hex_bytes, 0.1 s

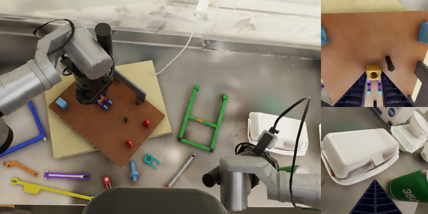R 470 807 133, 71 57 40, 68 -41 -61, 0. L -85 800 295, 0 100 0, 62 0 79, 28. Camera 878, 13 94 32, 99 -14 0

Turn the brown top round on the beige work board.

800800800800800800FFF8027E280B7FD7F5722FF4
